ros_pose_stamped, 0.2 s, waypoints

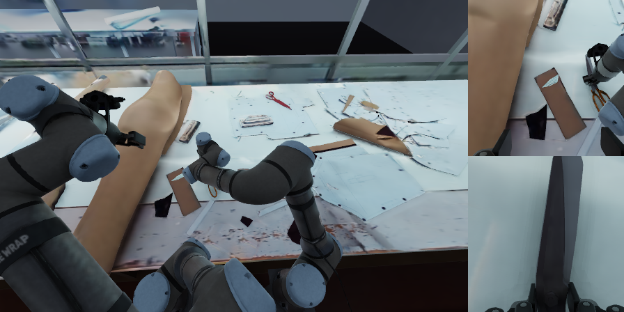R 585 102 25, -1 -1 -100, 21 -98 0, 32. L 372 313 515, 46 -1 -89, 1 -100 2, 88. Camera -57 -1 961, 64 -4 -77, -6 -100 1
right_pose: {position: {x: 0.5845, y: 0.1021, z: 0.0247}, orientation: {x: 0.994, y: 0.106, z: -0.004, w: 0.003}}
right_gripper: {position: 0.0324}
left_pose: {position: {x: 0.3719, y: 0.3126, z: 0.5147}, orientation: {x: 0.971, y: 0.008, z: 0.239, w: 0.008}}
left_gripper: {position: 0.0876}

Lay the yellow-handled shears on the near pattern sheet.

right_pose: {position: {x: 0.5836, y: 0.0850, z: 0.0711}, orientation: {x: 0.994, y: 0.106, z: -0.001, w: 0.000}}
right_gripper: {position: 0.0000}
left_pose: {position: {x: 0.3718, y: 0.3125, z: 0.5146}, orientation: {x: 0.971, y: 0.008, z: 0.239, w: 0.008}}
